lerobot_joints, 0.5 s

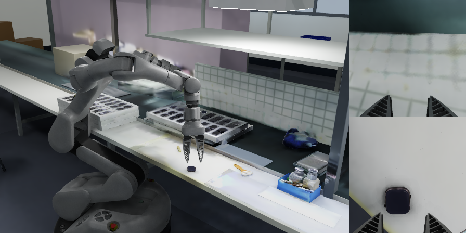R joints 68 -28 -125 -100 21 -38 71, 545 -168 56, 12 -23 -97, 91 42 1, 50. L joints 117 28 -89 -165 53 -23 -70, 298 560 228, 67 58 -46, -72 67 -20, 43. Camera 974 -1606 810, -32 88 -34, 94 34 0
{"right_j1.pos": 67.5, "right_j2.pos": -27.9, "right_j3.pos": -124.9, "right_j4.pos": -100.1, "right_j5.pos": 21.0, "right_j6.pos": -38.1, "right_j7.pos": 70.9, "right_grip.pos": 42, "left_j1.pos": 117.4, "left_j2.pos": 27.7, "left_j3.pos": -89.1, "left_j4.pos": -164.5, "left_j5.pos": 53.1, "left_j6.pos": -23.3, "left_j7.pos": -70.3, "left_grip.pos": 36}

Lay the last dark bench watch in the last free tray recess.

{"right_j1.pos": 67.6, "right_j2.pos": -28.2, "right_j3.pos": -125.4, "right_j4.pos": -100.6, "right_j5.pos": 21.1, "right_j6.pos": -38.4, "right_j7.pos": 70.9, "right_grip.pos": 43, "left_j1.pos": 117.4, "left_j2.pos": 27.7, "left_j3.pos": -89.1, "left_j4.pos": -164.5, "left_j5.pos": 53.1, "left_j6.pos": -23.3, "left_j7.pos": -70.3, "left_grip.pos": 36}
